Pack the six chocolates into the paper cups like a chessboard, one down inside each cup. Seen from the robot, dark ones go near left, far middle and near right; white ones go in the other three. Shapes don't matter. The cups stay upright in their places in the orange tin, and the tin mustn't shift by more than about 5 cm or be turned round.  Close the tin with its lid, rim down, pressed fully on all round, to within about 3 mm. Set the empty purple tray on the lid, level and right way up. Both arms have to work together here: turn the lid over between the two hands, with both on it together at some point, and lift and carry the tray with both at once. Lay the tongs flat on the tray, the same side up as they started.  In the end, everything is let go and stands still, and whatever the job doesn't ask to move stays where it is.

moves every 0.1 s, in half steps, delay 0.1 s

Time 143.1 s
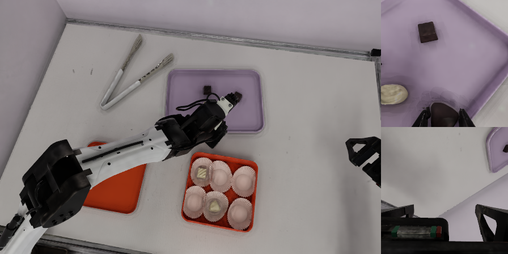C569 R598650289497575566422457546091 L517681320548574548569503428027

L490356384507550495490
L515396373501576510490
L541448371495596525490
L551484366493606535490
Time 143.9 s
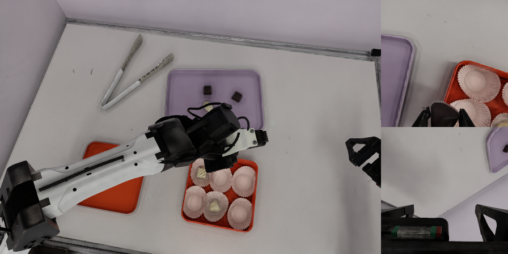C569 R598650289497575566422457546091 L527664292554583510509506401027

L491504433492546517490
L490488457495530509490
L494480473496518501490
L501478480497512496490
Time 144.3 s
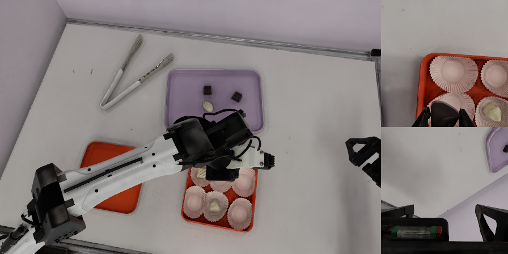C569 R598650289497575566422457546091 L527668284545589495487501401027

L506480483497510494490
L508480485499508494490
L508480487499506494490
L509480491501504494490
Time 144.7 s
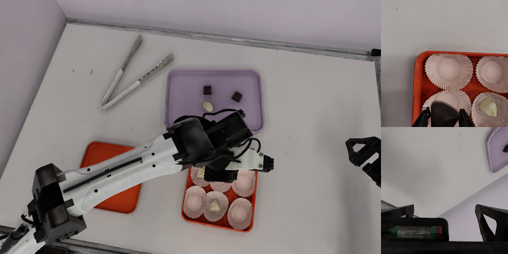C569 R598650289497575566422457546091 L526668283544590493484500401027

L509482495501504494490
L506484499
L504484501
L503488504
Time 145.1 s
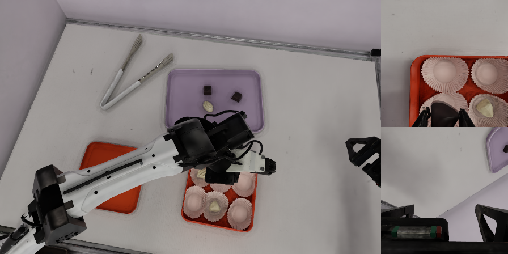C569 R598650289497575566422457546091 L527667282545589491482500402027

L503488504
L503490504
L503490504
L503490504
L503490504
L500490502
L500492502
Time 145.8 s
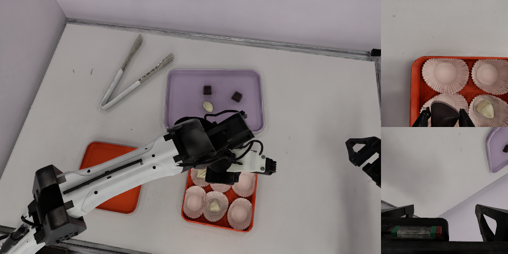C569 R598650289497575566422457546091 L527667282545589492482500402027

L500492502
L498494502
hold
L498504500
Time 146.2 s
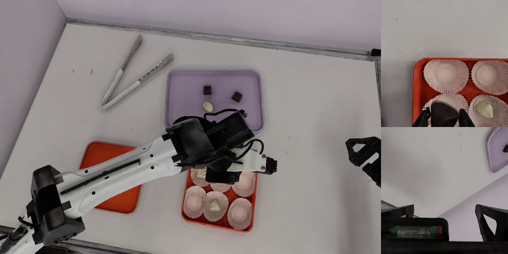C569 R598650289497575566422457546091 L527665282546588492482501402027

L498506500
L498506500
L498504500
L498506500
L498504500
L498504500
L498504500
L496504486501498504490
L494504471
L491506433501498510490
L490502398502498514490
L496498392504498514490
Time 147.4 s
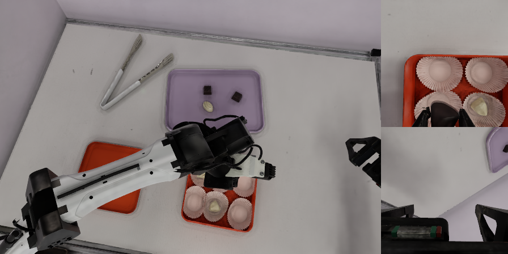C569 R598650289497575566422457546091 L526666277544590492482500402027

L495498400504498514490
L489504435502494512490
L485512466502492512490
L482516488502490512490
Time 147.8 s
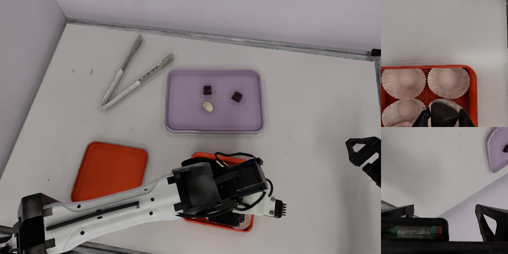C569 R598650289497575566422457546091 L527664260540591492479501402027

L484514498501492510490
L484512500501494508490
L486512498499496508490
L486510498499496508490
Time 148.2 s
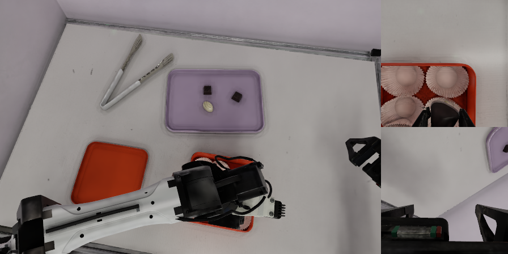C569 R598650289497575566422457546091 L527665260539592493481501402027

L490508497501498506490
L490508497501498506490
L492506497
L494504497
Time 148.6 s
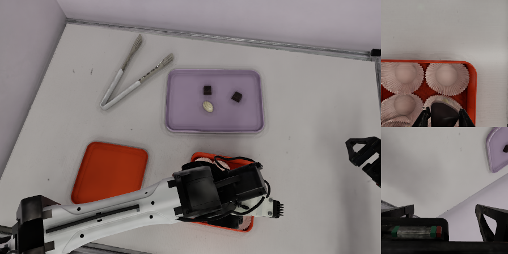C569 R598650289497575566422457546091 L526666260538592494482501402027

L496504497
hold
hold
hold
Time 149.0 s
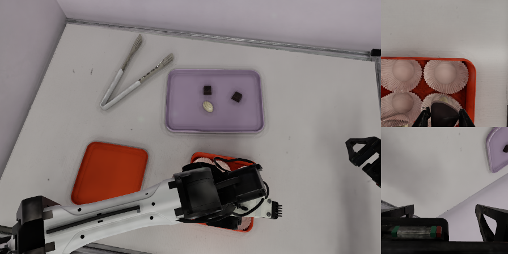C569 R598650289497575566422457546091 L525666260536593494483501402027

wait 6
L508516499
L516532498
L526556499
L536576499
L538598501
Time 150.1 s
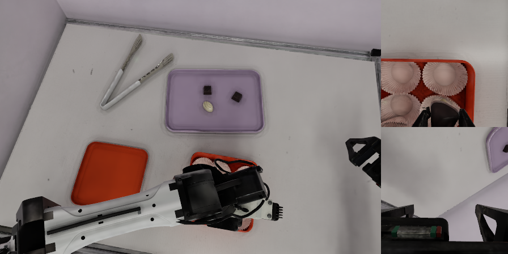C569 R598650289497575566422457546091 L526667259538592494482501402027

L534618501
L524620501499500506490
L516606502
L513584504
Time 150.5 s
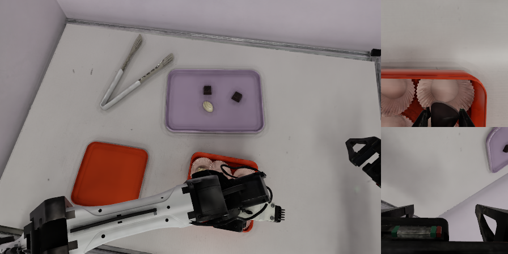C569 R598650289497575566422457546091 L529677259538592494482501402027

L513570504
L511562505
L509562505
L504558503
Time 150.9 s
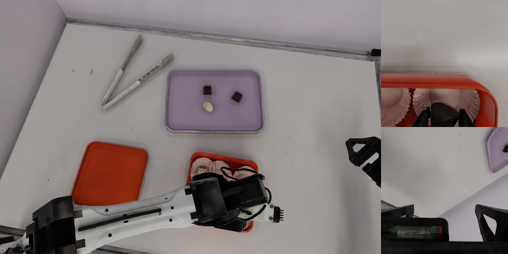C569 R598650289497575566422457546091 L531680259539592494482502402027

L503556504499498506490
L500554502499498506490
L500554502499498506490
L500554502499500508490
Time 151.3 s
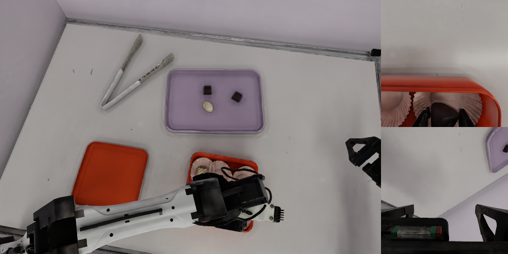C569 R598650289497575566422457546091 L531682259540592495482502402027

L498548502499500508490
L498532500
L502504502
L502498502
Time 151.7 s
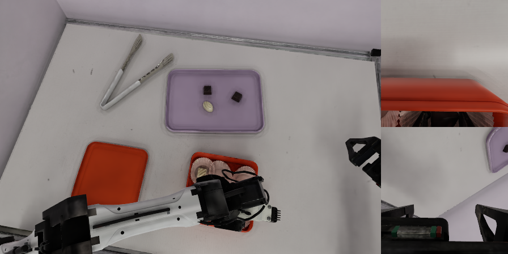C569 R598650289497575566422457546091 L531688259537593494482501402027

hold
hold
hold
hold
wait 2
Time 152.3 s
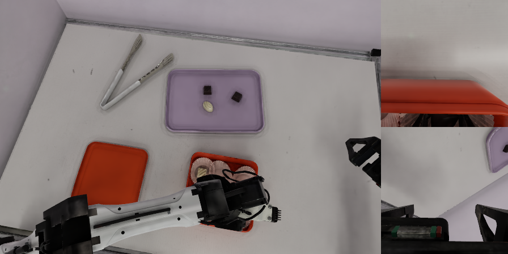C569 R598650289497575566422457546091 L531688259537593494482501402027

hold
hold
R500500500500500500460 L498498500500500500514
R500500500500500500460 L498498500500500500508
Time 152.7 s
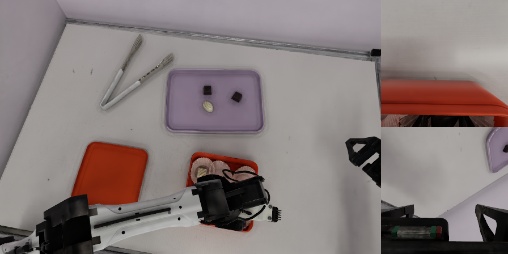C569 R598650289497575566422457546084 L531688259537593494482501402028

R500500500500500500475 L498498500500500500506
hold
hold
hold
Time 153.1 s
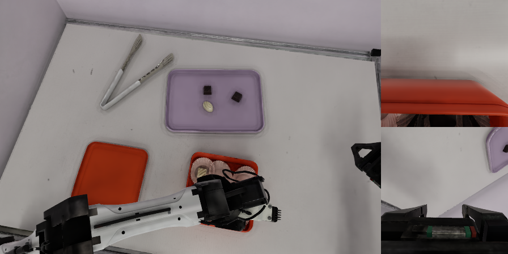C569 R598650289497575566422457546051 L531688259536593494482501402035

hold
L500476500
L500454500
L484406502
L473362506
R486506514501490496500 L444340520499500492500
R471512526501478492500 L426316534498500484500
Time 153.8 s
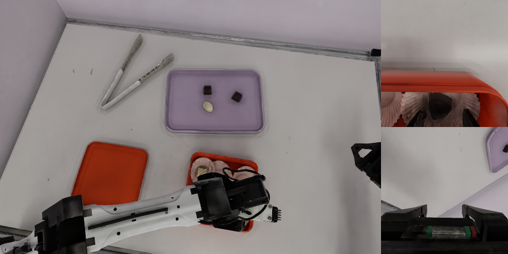C569 R598650289497575566422457546051 L528682259533594494482500402035

R439528559502454484500 L402340568498500468500
R415538588505434477500 L380390597494500458500
R396536611510418472500 L370442614492500453500
R388526624516408470500 L391458622493504445500
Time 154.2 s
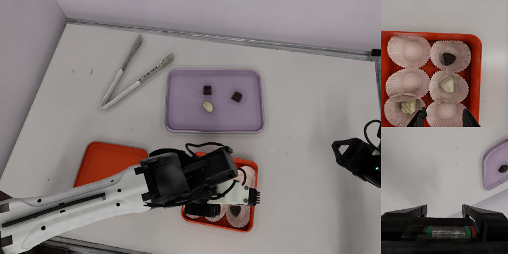C569 R590658296489579561412464530051 L511662268542591493485499401035

R386518626522404471500 L411452615495508436500
R384516627522402471500 L418442608499512430500
R383522621520402471500 L413434603502514427500
R380528615518400469500 L409430601504514427500
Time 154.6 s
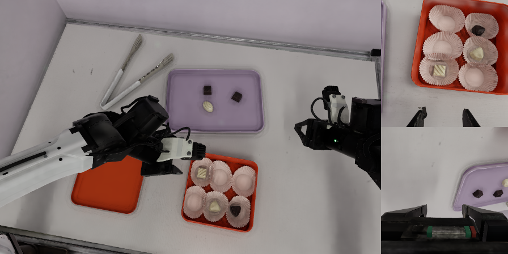C569 R573665315473579555404476487051 L491662288560580491491495400035

R379536605514400470500 L406432597505516429500
R381544593508400469500 L404436594503516431500
R395546573504408471500 L410440579504518437500
R408546555499416474500 L418454566500518441500
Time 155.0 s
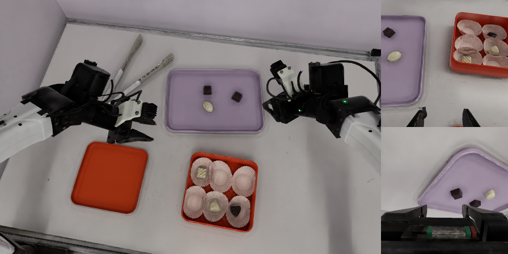C569 R552671339460580546421496439051 L471655310582557494493498400035

R436540523495434478500 L445464542500518454500
R458530504492450485500 L465464525501518462500
R481522478488468489500 L486462502502514471500
R492512473489482495500 L497464494501512478500
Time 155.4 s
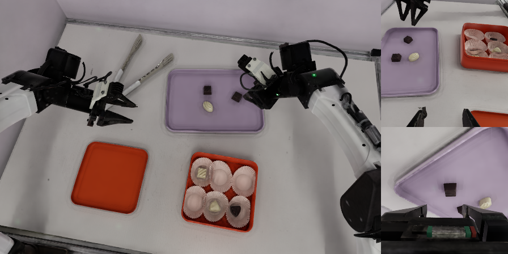C569 R543675345458583537438503421051 L462654318588546491491499400035

R497508474490488499500 L503472490500510484500
R495504480492492501500 L503476492498508486500
R494502483492494503500 L503478494498506488500
R494500487494496503500 L501482494498504488500
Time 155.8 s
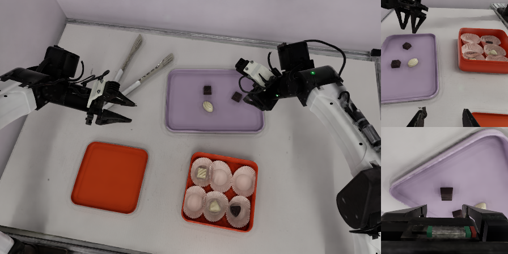C569 R543676344458585533442503419051 L462652317590543489487500401035

R495500491494496503500 L501484496499504490500
R495498495 L502488498499502494500
R496498499 L500494500
R498506498
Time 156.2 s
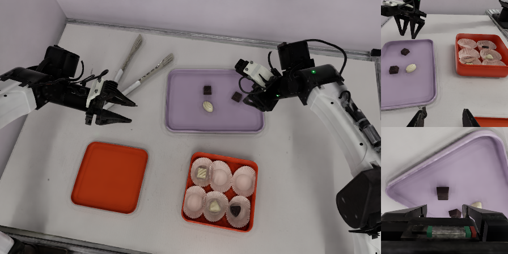C569 R542675342456585531444501417051 L463650316591539486485500401035

R500510498
R502510500
R500504500
hold
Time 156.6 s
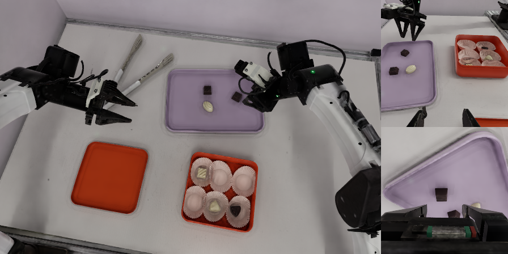C569 R542676342456585529444500417051 L463650316591538486485500401035

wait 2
R493514511
R487530520504500499500
R478550529
R472562532
R470554532
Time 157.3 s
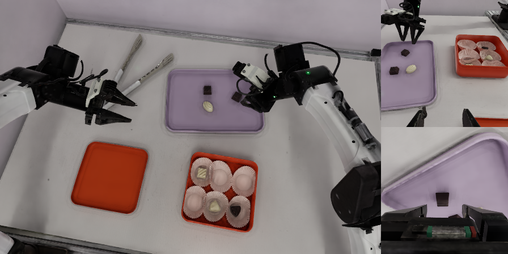C569 R540683344456585528445499417051 L463650316591538486485500401035

R474538532506502501500
R484518528508504501500
R490504528510504501500
R493498523508506501500
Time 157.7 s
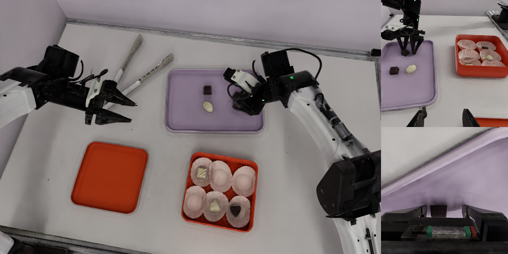C569 R537690345456585527446499416051 L463650316591538486485500401035

R495502521506506501500
R499502520506506499500
R500500518506506499500
R502500514504506499500
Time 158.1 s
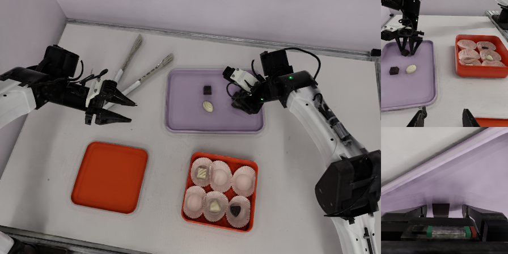C569 R536690347455585528446500416051 L463650316591538486485500401035

R502500514504506499500
R502500512504506499500
R502500514504506499500
R502500512
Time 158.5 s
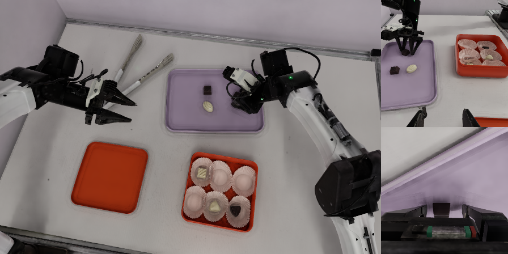C569 R536690347455584529445500416051 L463650316591538487485501401035

R501500508
R501500506
hold
hold
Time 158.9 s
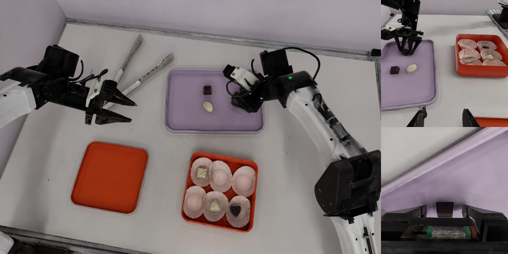C569 R536690348456584531444501417051 L463650316591539487486500401035

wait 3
R500500498500498500493
R500500498500498500493
R500500498500498500486
R500500498500498500486
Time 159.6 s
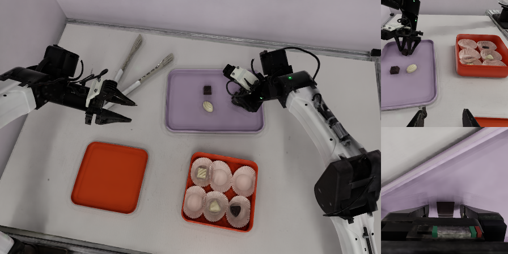C569 R536690348456584531444501417043 L463650316591539487486500401035

R500500498500498500486
R500500498500500500486
R500500498500500500486
R502500498500500500486
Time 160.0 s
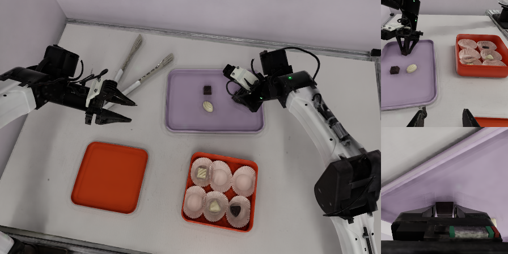C569 R536690348456584531444501417024 L463650316591539487486500401035

R502500498500500500487
R502500498500500500493
R500500498500500500493
R501500496498500500493
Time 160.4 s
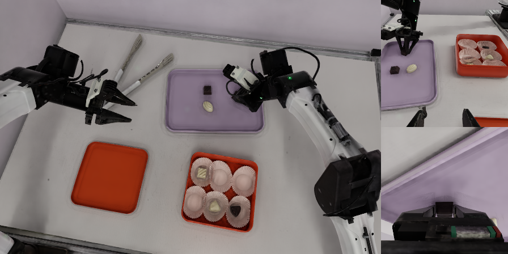C569 R536690349456584532444502417024 L463650316591539487486500401035

R503500496
R503502494
R501500494
R501482494
R501464494
R518428481
R533390473
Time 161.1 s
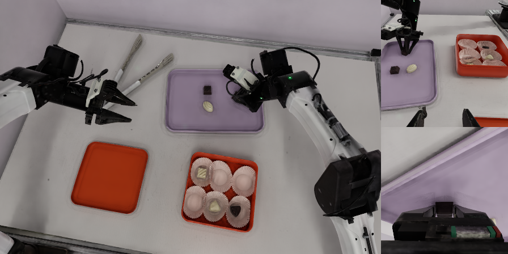C569 R536689347456585530444500417024 L463650316591539487486500401035

R553356461504498499490
R572320452508498501490
R558324424510490499490
R534354394507484495490
